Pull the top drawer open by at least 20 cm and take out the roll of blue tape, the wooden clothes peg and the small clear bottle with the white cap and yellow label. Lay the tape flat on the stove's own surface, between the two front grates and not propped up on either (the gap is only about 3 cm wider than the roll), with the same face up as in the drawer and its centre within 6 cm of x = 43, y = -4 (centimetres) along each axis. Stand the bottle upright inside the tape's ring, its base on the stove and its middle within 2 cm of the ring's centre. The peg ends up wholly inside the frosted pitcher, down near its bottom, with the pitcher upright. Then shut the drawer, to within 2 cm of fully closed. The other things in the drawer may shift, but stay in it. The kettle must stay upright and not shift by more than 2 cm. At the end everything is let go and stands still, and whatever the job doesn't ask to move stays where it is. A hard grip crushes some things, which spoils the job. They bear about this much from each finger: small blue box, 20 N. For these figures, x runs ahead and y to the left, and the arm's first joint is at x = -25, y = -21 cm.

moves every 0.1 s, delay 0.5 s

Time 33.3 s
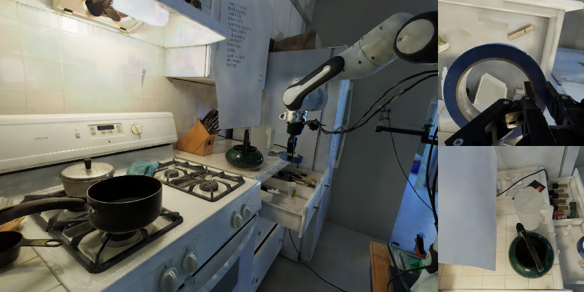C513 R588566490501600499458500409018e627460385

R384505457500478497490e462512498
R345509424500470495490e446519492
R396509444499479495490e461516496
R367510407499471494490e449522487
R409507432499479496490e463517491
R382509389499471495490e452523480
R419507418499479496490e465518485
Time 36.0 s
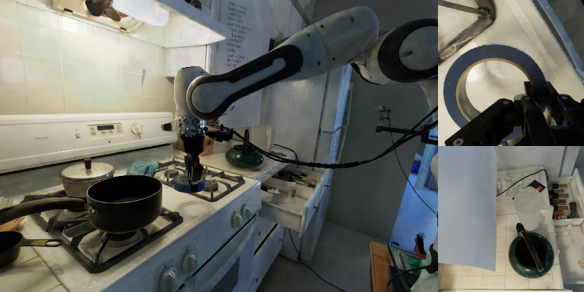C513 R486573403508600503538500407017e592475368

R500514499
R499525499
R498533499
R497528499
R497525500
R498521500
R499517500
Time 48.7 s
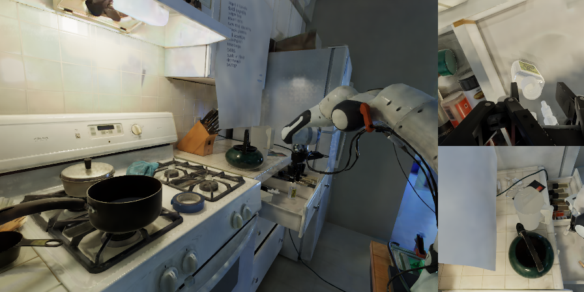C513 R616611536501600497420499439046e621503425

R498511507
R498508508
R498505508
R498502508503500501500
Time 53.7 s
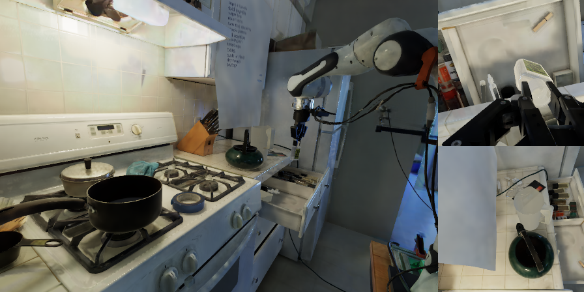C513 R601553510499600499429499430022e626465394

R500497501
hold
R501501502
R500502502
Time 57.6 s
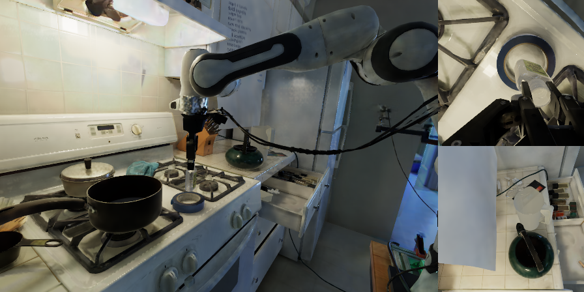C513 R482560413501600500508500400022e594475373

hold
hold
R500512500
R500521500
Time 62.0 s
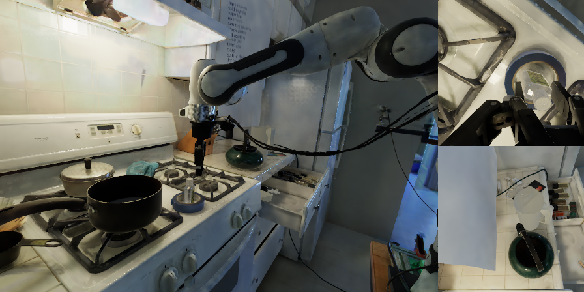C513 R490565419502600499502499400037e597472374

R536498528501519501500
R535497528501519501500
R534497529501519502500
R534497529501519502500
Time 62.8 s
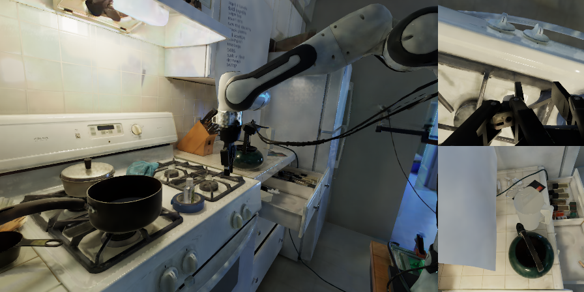C513 R517570436506600495468497405037e608465376

R532498530501519501500
R532498531501518501500
R532498531501518501500
R532497532502519501500
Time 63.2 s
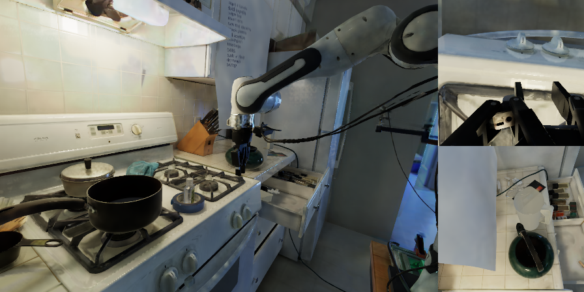C513 R527572444506600493455496411037e611464377

R532497532502519501500
R532497532502519501500
R532497532502519501500
R532498533502519500500
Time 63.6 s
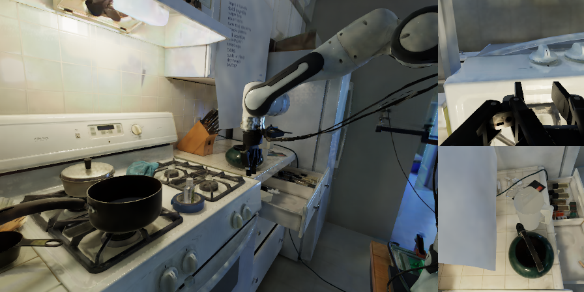C513 R539575452507599490441496420037e614463379

R531498533501519500500
R531498534501518500500
R531500535502518500500
R531503536502519499500
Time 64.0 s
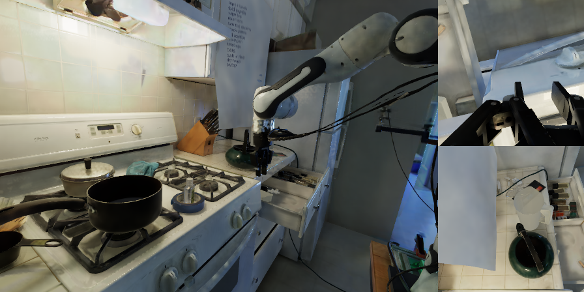C513 R551577460506599489428496431037e617463381

R531506536502519499500
R530509537502519499500
R530512537502519499500
R530514537502519498500
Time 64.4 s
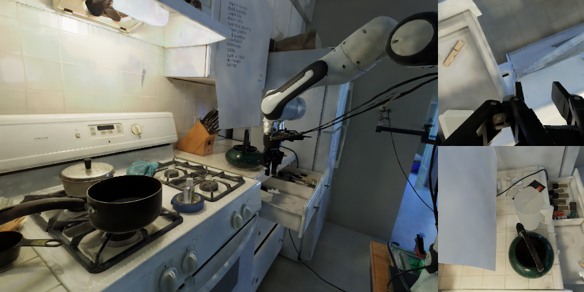C513 R563579467505599487418496443037e619463384

R529516537502518498500
R529518537502518498500
R527520537502518498500
R527521537502519498500
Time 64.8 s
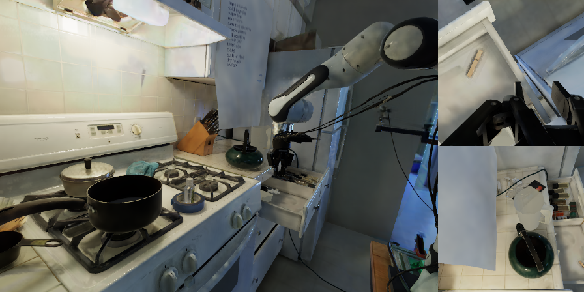C513 R576582476503599484408496460037e620464387

R524525536502519497500
R522528535502519497500
R517533532502515497500
R513537529502511498500
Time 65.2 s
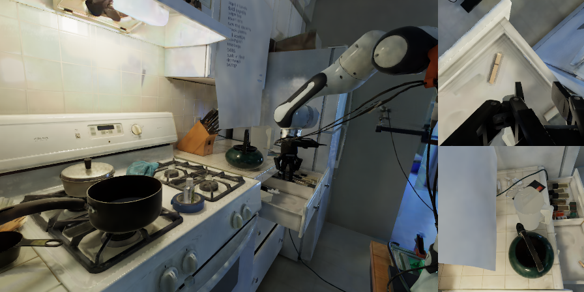C513 R585588481502599483404497474037e619466391

R507537525503507498500
R502534522503504498500
R497528520503502499500
R494517519
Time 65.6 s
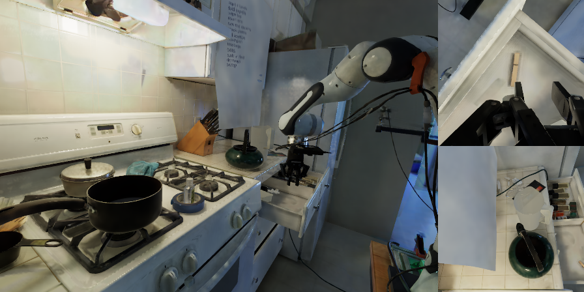C513 R595597485500598481400498491037e618470397

R493512519
R493509520503500501500
R493508519503499501500
R494508519503499501500
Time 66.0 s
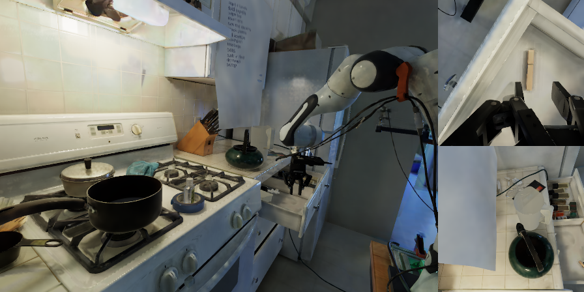C513 R600609487501598481400500498037e615475402

R494508519503499501500
R493508519503499501500
R493507518503499501500
R493507518503499501500
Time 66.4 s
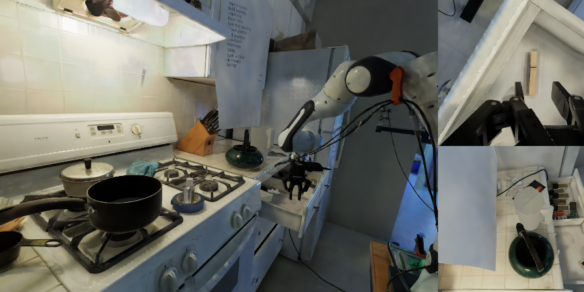C513 R600615486501598481400501499037e614478404

R494504518503499501500
R494501519
R494499519
R494497519
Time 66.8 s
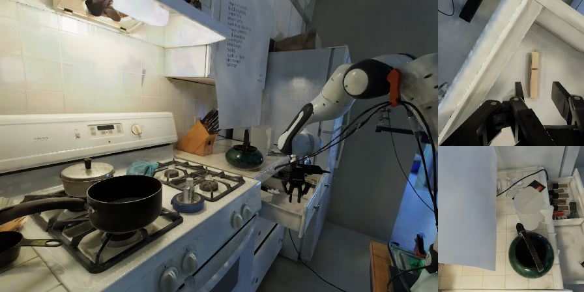C513 R600618486501598481400501499037e613479405

R493497519
R493497519
R494498517
R496499512
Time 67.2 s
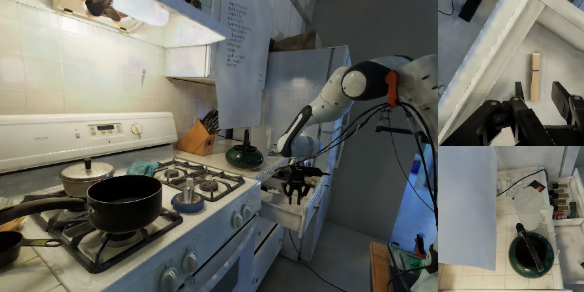C513 R600620486501598481400501499037e612480406

R498501506
R500501502
hold
R500500498
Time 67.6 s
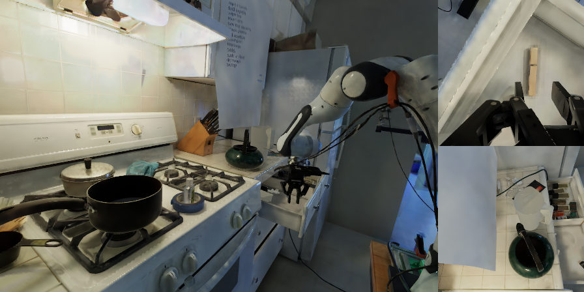C513 R599619489500599483400500499037e612481406

R500499498
R500498498
R500498498
R500498498
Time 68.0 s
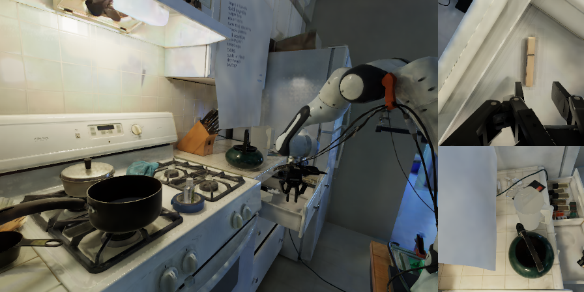C513 R598620491500599484400500498037e612482407

R500498498
R500498498
R500498498
R500510495
R500520494
R500528492
R502526494
R503525497
R502522499
R502520500
R502518500
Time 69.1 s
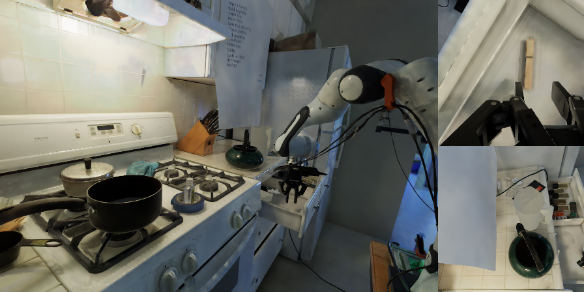C513 R597621490499599483400499498037e612483407

R502516501
R502515501
R502515501502501499500
R502515501
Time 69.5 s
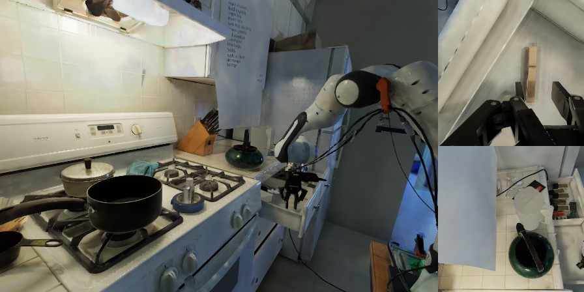C513 R598628488500598482400499498037e610486409

R502513502
R502510503
R501507504
R501505505
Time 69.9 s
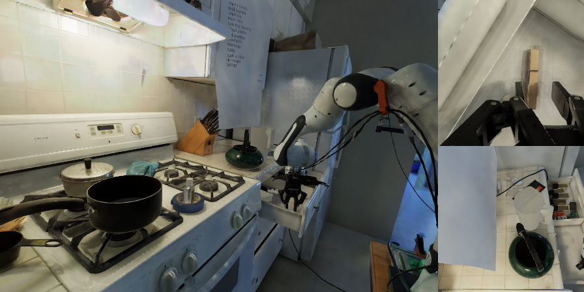C513 R597631487500598482400499499037e610488410

R501505505
R501505504
R501504502
R501502501
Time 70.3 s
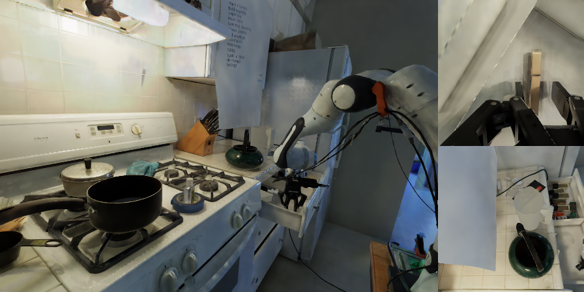C513 R598633486500598481400500499037e609489411

hold
hold
hold
hold
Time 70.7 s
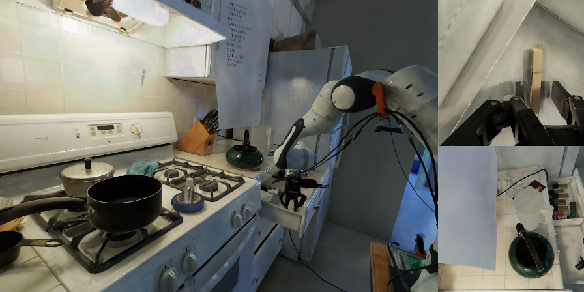C513 R598634487500599483400500499037e609489411

R499499500500500500463
R499499500500500500463
R500499500500500500466
R500499499500500500476
R500500499500500500486
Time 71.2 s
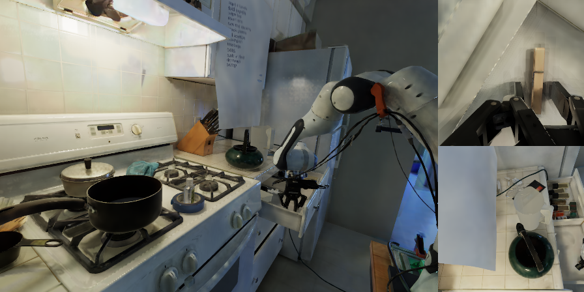C513 R598635488500599483400500499037e609490411

R500500499500500500491
R500500499500500500491
R500500499500500500491
hold
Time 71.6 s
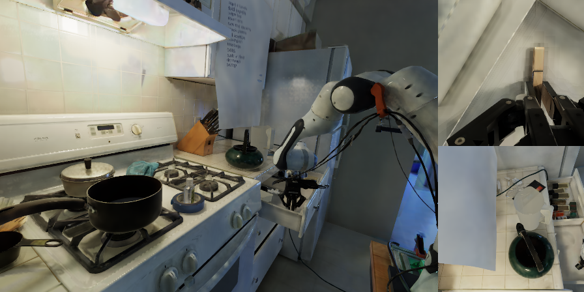C513 R598635488500599484400500499011e609490411

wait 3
R500490501
R500480502
R500461505
R501444507
R503431506
R504424505
R504422504
R504424503498500498491
